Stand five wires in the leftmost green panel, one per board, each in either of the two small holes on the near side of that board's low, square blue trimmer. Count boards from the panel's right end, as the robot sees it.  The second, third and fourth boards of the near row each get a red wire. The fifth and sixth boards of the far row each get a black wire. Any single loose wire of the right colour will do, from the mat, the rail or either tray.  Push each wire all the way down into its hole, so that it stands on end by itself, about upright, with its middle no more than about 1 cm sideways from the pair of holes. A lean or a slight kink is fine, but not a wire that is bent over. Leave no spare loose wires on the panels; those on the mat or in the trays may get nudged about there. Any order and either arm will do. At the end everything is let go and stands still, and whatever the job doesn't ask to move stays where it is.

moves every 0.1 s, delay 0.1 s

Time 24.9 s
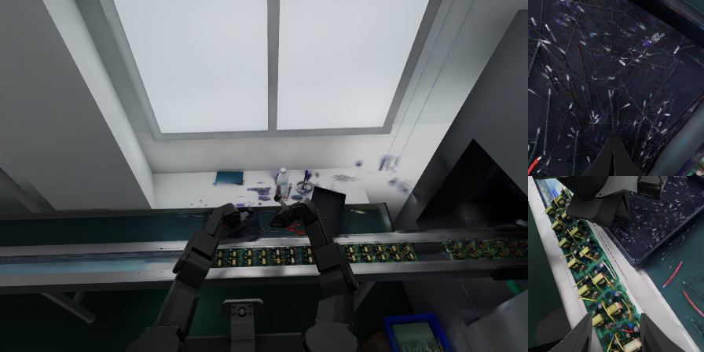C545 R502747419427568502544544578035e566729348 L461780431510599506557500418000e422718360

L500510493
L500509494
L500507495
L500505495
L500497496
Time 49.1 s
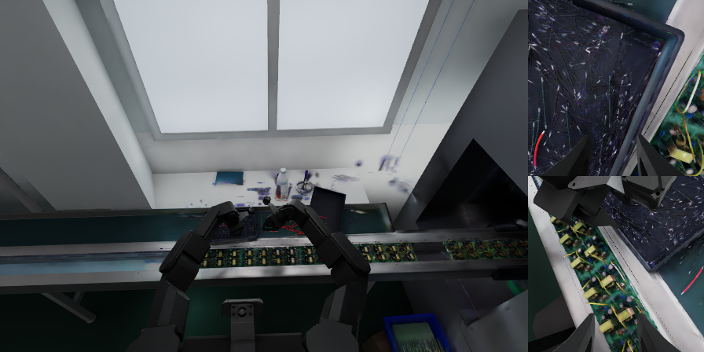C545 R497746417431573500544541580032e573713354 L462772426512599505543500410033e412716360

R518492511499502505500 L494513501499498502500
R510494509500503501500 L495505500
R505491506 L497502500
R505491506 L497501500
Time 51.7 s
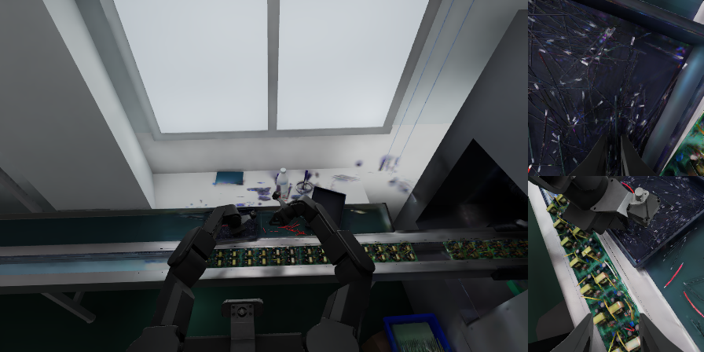C545 R501744420429570500543543579033e576710354 L462780428510599504541499409010e420712363

L503497502
L503497502
L503497502
L503497502
L502497501
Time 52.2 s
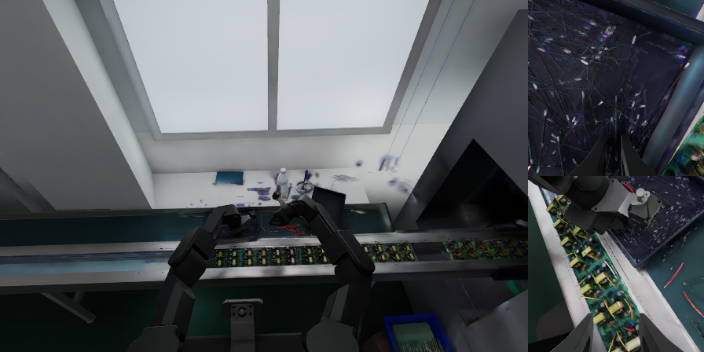C545 R501744420429570500543543579033e576710354 L462780428510599503541499409010e420712363

L501498501
hold
hold
L502499501501501499500
L502499501
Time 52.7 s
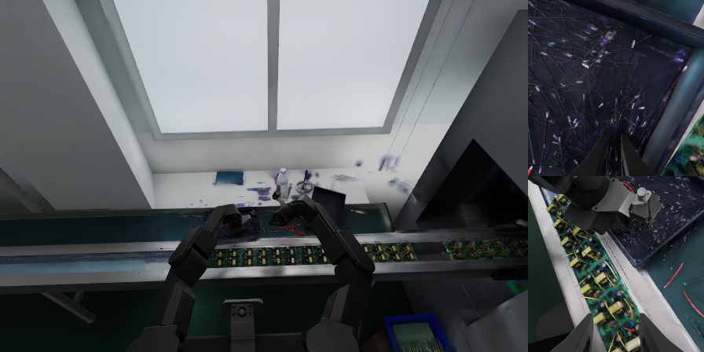C545 R501744420429570500543543579033e576710354 L463779428510599504541499409010e420712363

L501504498500500499500
L501509496
L500511495
L499511495
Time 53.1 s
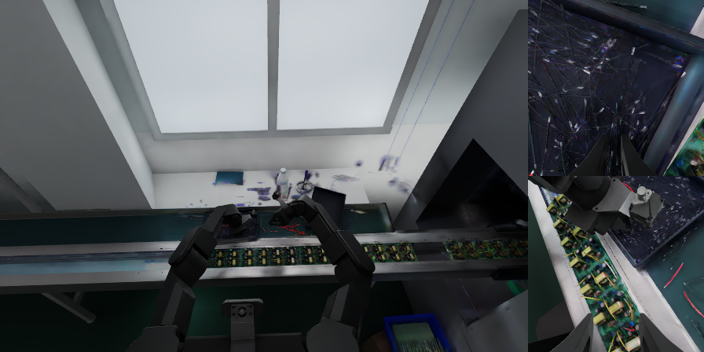C545 R501744420429570500543543579033e576710354 L464780429512599505541500409010e420712363

L499510494498499501490
L498510494498499501490
L501509494
L501509494
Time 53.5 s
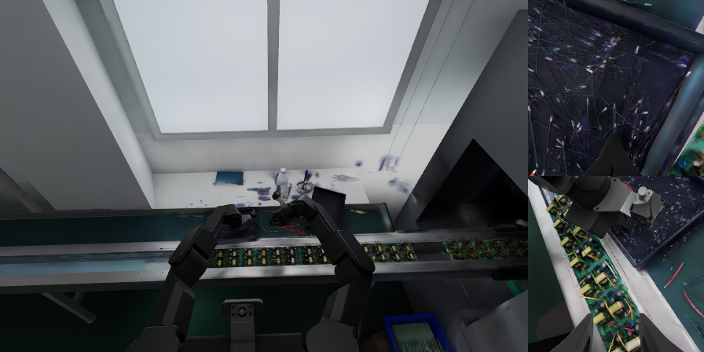C545 R501744420429570500543543579033e576710354 L463780429511599505541500409000e420712363

L501509493
L501507494
L501504495
L500496496
L501489497
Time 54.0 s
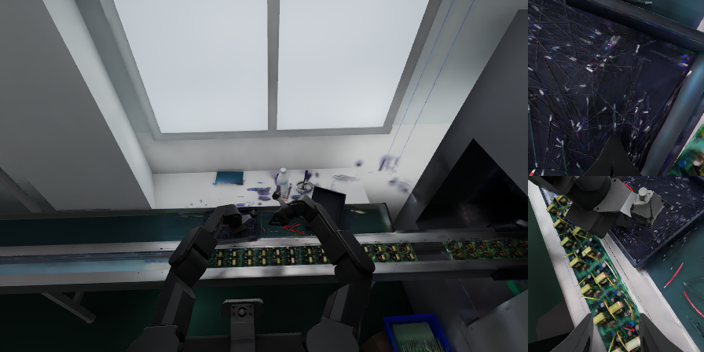C545 R501744420429570500543543579033e576710354 L463780428509599505541500409000e420712363

L504481495
L505475494501500497500
L501484496502501496500
L499494499501500497500
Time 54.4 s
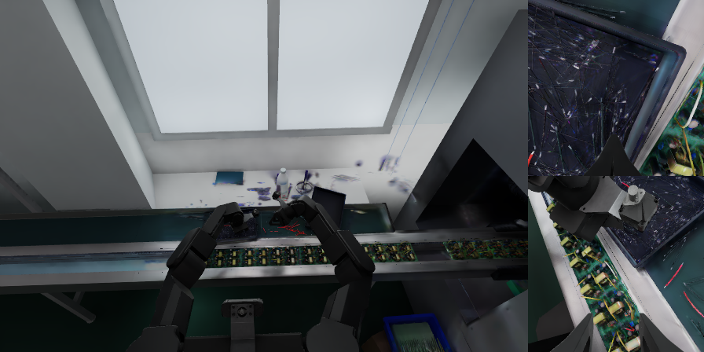C545 R501744420429570500543543579033e576710354 L465773426509599504540500408000e418714362

L498499500
L498500500
L498500500
L498499500
L497500500
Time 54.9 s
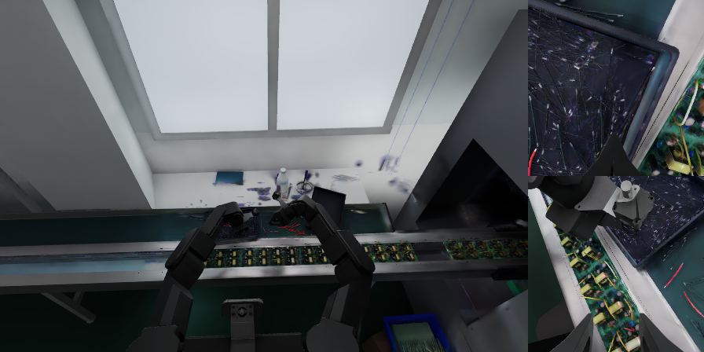C545 R501744420429570500543543579033e576710354 L465773426510599504540499408000e417714361

L497501500
L497500500
hold
hold
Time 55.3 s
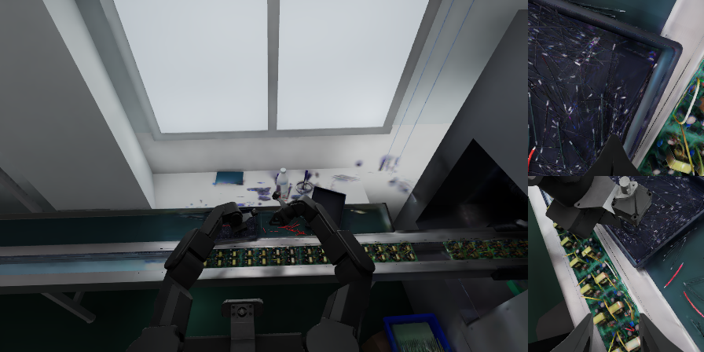C545 R501744420429570500543543579033e576710354 L465773426511599504541499409000e416714361

hold
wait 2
R492500500 L491490505501500499514
R484500500 L482480510502501498513
R485499499 L482482511502500500511
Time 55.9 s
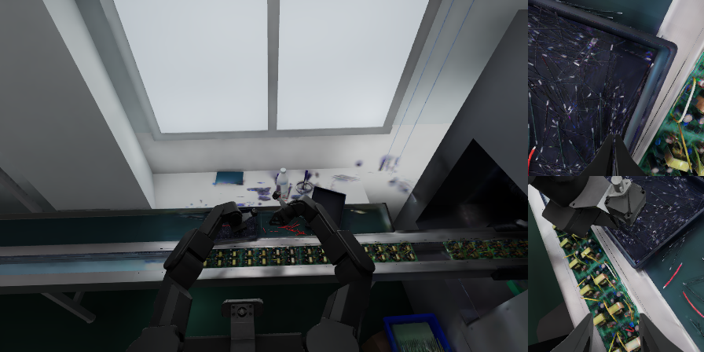C545 R501744420429570501545544578033e575710354 L464772425513599503540498408006e415714361

R481499497 L481490514502499500515
R483500497 L484495515502500499514
R483500497e493495506 L478500514501498501508
R483500497e494494506 L479502512
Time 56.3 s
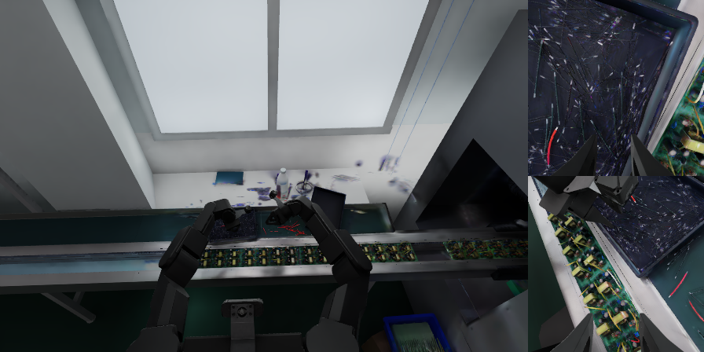C545 R497744421428569502545545577033e574710355 L458770429517598505539498408025e412711361

R486499496 L480502510501499503500e500482506
R487499496 L483502508501499503508e501484506
R487500495 L485502507500499504508
R488500496 L489503506500499503505
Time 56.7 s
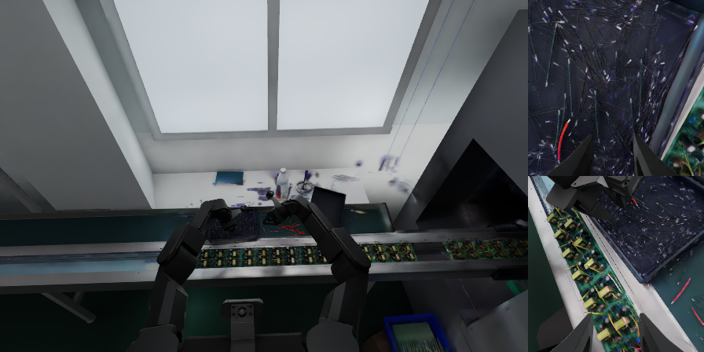C545 R494744421429570502545544578033e572709356 L453772431518598505539498408032e412708363

R488500496 L490504506501499503500
R488500496 L494503505
R489500496 L493503505500500503500
R491500496 L494500505500500503500
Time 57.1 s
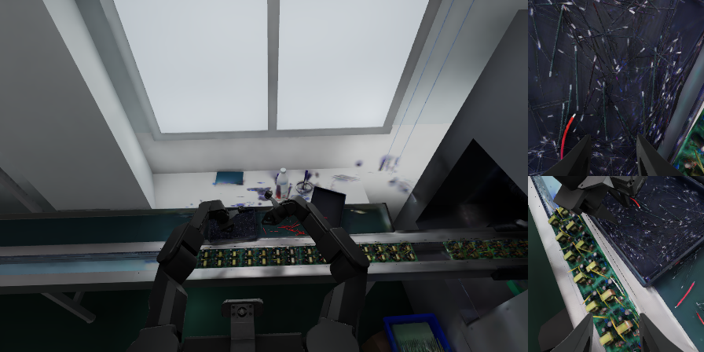C545 R493744421429570502545544578033e572709356 L451775431518598506540498408033e412707363

R492500497 L498496505501500503500
R493500497 L502494504501501503500
R493500497 L502495504501501503500
R494500497 L503494504
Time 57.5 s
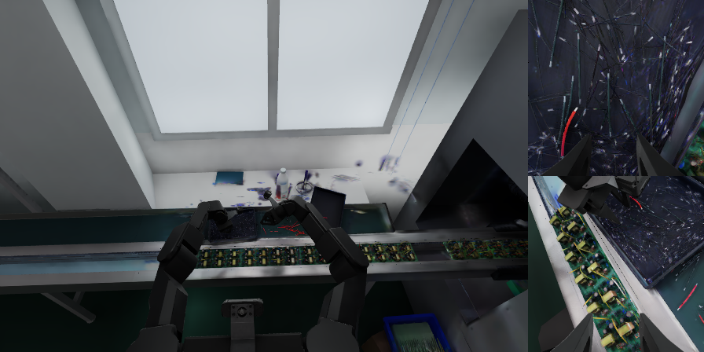C545 R491744420428570501544544578033e571709357 L449776431517598505541498409033e413706364

R497500498 L503494504
L503495504
L500498502
hold
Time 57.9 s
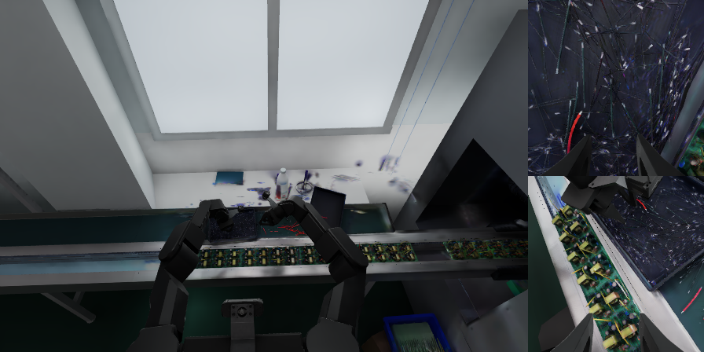C545 R490743420428570501544544579033e571709357 L450774433515599506540499408033e414705364

L498501500
hold
hold
hold
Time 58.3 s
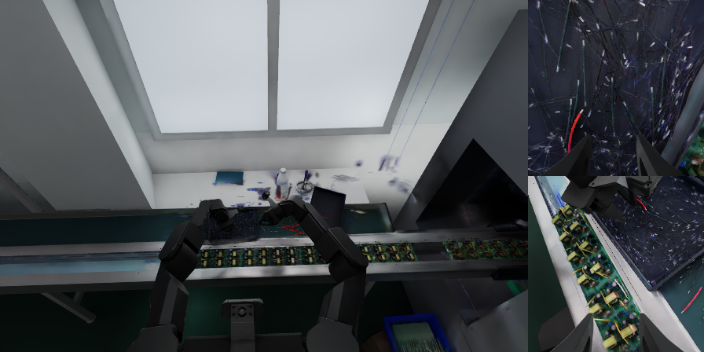C545 R490743420428570501544544579033e571709357 L450775433515599506540499408033e414705364

hold
L501503501500499500484
L501506502500498500484
L502504501500499500491
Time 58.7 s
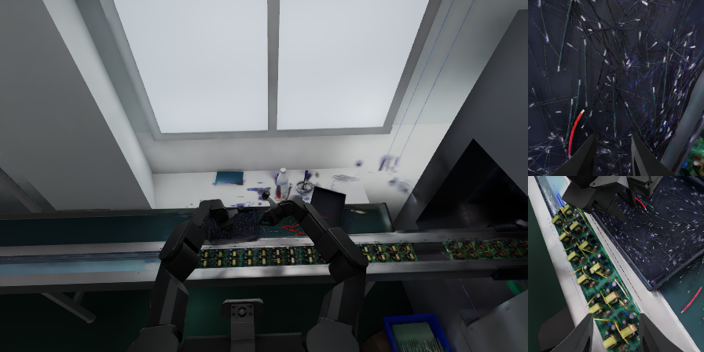C545 R490744420429570501544544579033e571709357 L449775433515599506541500409021e414705364

L502504500500499500495
L502505502500498500495
L501505501
L502505499
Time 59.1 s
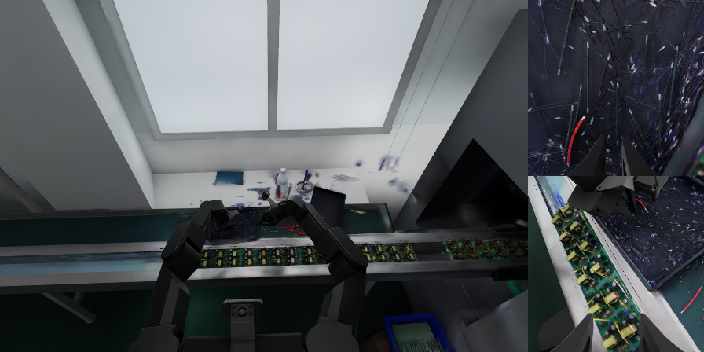C545 R490744420429570501544544579033e571709357 L450778433514599506543499410011e417704365

L500505500
L499504500
L500502499
L502499500
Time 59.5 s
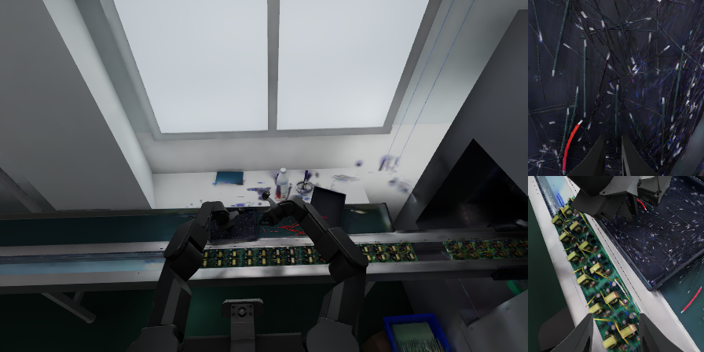C545 R490744420429570501544544579033e571709357 L450779433514599506543499410011e418704365

L502499501
L503499501
hold
hold
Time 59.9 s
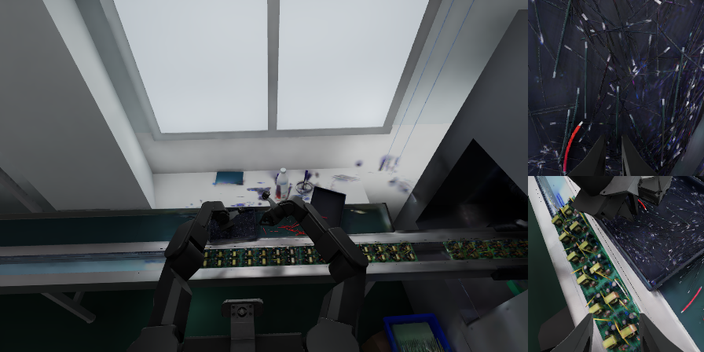C545 R490744420429570501544544579033e571709357 L450779433514599506543500410011e419704365

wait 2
L500502499
L499505498
L500508496499499499500
L499511495
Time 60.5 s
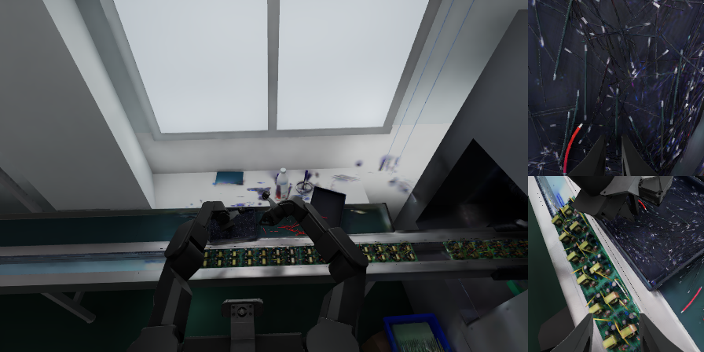C545 R490744420429570501544544579033e571709357 L450779434514599507544500410011e419704365

L499509496
L498511494
L498513493
L499513493
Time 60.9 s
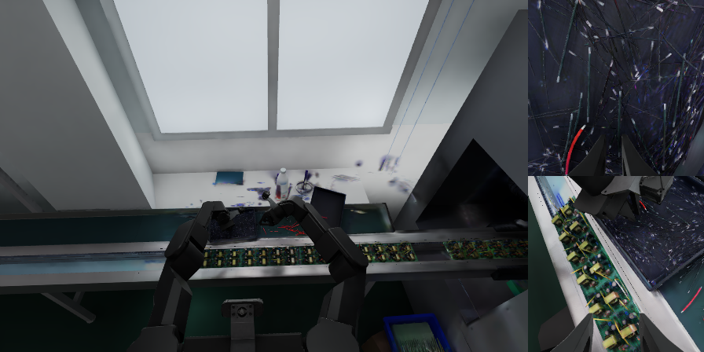C545 R490744420429570501544544579033e571709357 L450779434515599507544500410011e419704365

L498512493
L498510494
L499510494
L498510494
L498510494
L498509494
L498509494
L499509494499500500488
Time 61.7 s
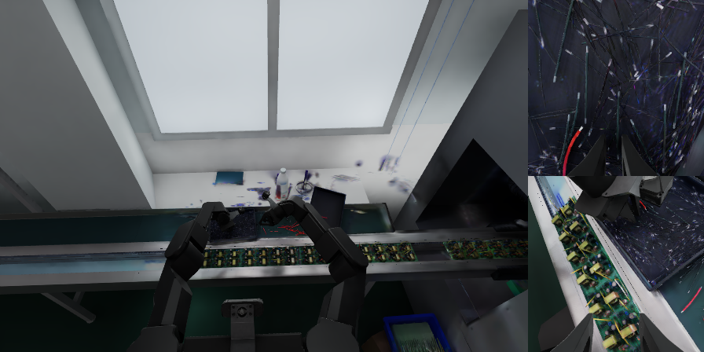C545 R490744420429570501544544579033e571709357 L450780434515599508544500410011e419704365

L499510494499500500488
L500509494
L498510494
L498509494
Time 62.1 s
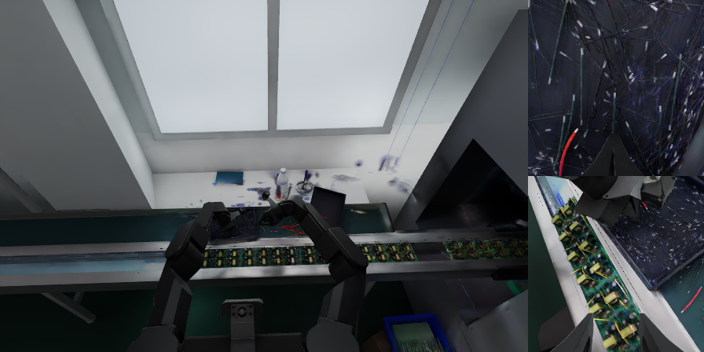C545 R490744420429570501544544579033e571709357 L451780434515599508544501410000e419704365

L498509494
L498507495
L498504496
L498496496
L499489497
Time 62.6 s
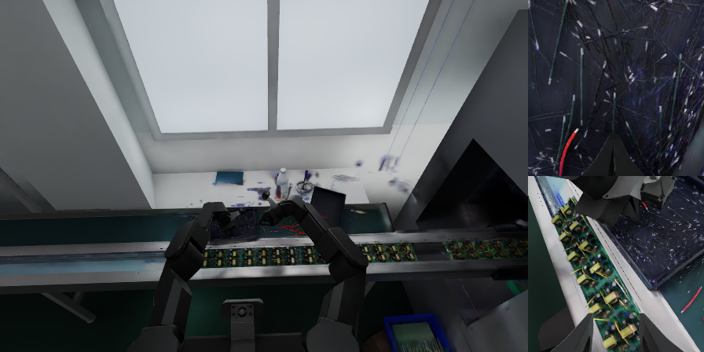C545 R490744420429570501544544579033e571709357 L451780433512599506543500410000e417705364

L501481496
L504473497
L507478500503501497500
L507487502502501497500
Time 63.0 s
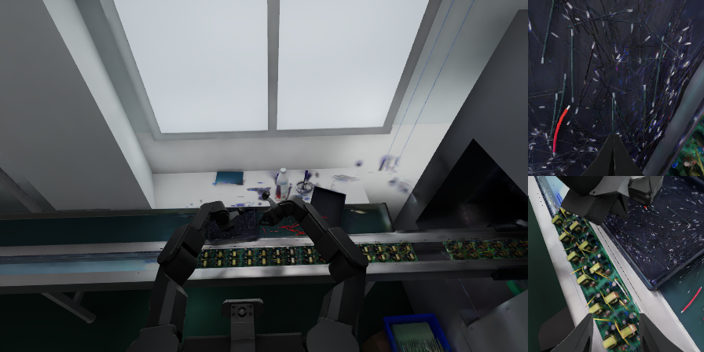C545 R490744420429570501544544579033e571709357 L450776430512599505544499410000e412708362

L505492502
L504494502
L503494503
L503494502
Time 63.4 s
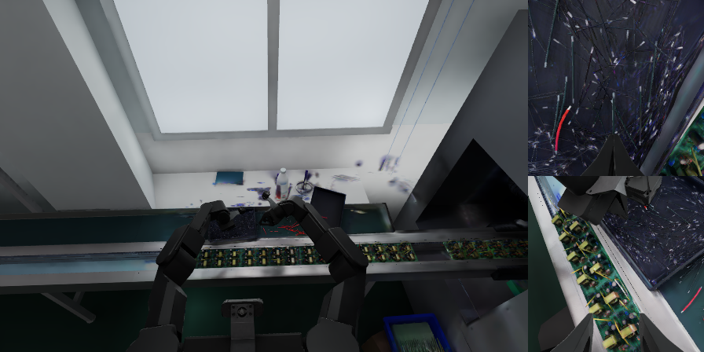C545 R490744420429570501544544579033e571709357 L451774430512599505544500410000e411709362

L501494502
L502495502
L501497502
L500497502
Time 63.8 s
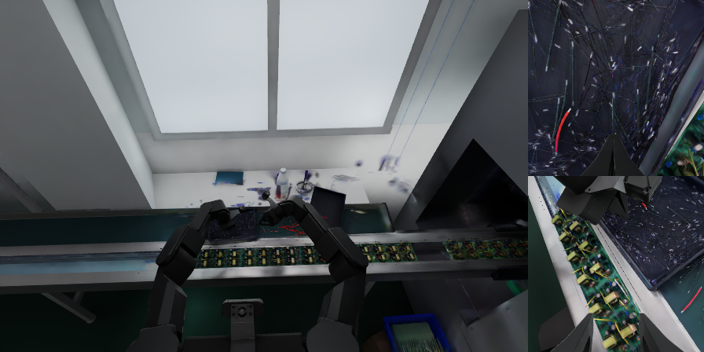C545 R490744420429570501544544579033e571709357 L451774430514599506544499410000e410709362

L500498501
hold
L502490499503501493500
L503482498505502487500
L502481491509504480500
L505488483510504476500
L511497474510505474500
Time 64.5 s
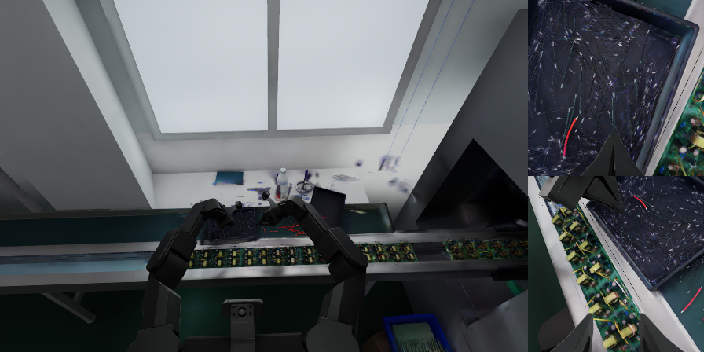C545 R490744420429570501544544579033e570709357 L454764429541590517541498409000e400715356

L517499472510506474500
R486503500 L520500472510506474500
R472506500 L518502475511505475500
R461507498 L512504480509504479500
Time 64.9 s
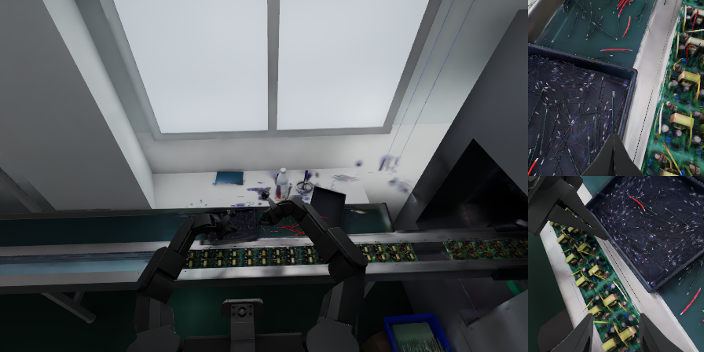C545 R486744420429570502544543578033e568710358 L464762420575561525533499405000e390726345

R462508498 L508504485506504482500
R478512499 L505500493504502488500
R490516499 L502500498502500493500
R499514500 L500505498
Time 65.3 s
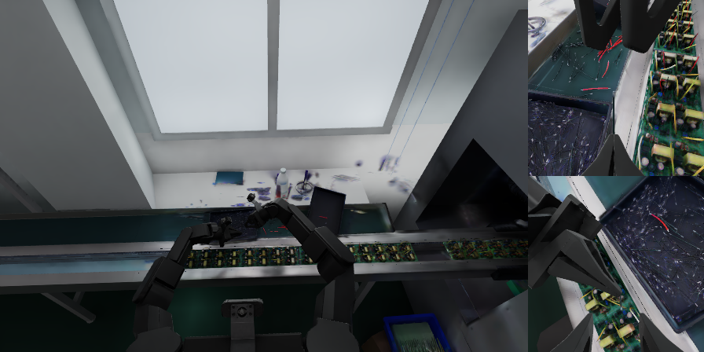C545 R474746419428569501542543580033e561711360 L467759417587541526528501404000e389731340

R501512499 L499509498
R501507500 L498509498
R501505500 L498509499
R501505500 L498509499
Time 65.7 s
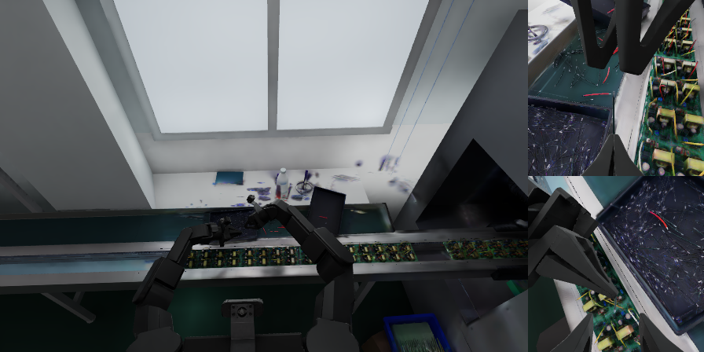C545 R474748419428570501543543579033e560712360 L467759416588540526528501404000e389732340

R501504499 L499509498
R500503500 L498508499
L499506499
L499503500
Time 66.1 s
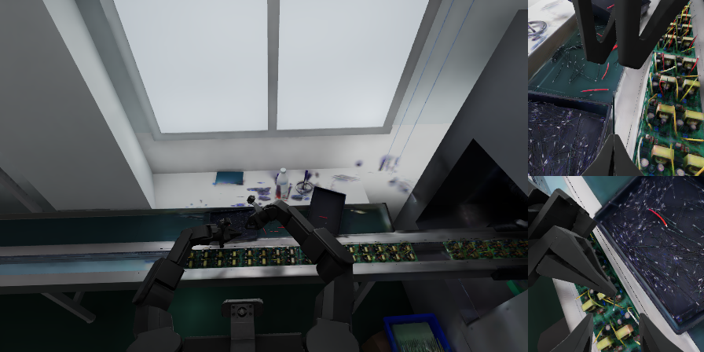C545 R474749419429570501544544579033e560712360 L467761416587542526529501404000e389732340

hold
hold
R497504498
R493509497
R490514495
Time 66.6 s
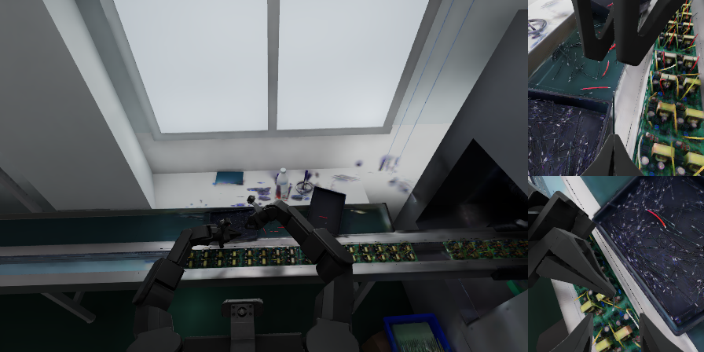C545 R474750419428570502544543579033e559713360 L467761416587542526529500404000e389732340

R491515495
R494513497
R498508499
R497506499499500500485
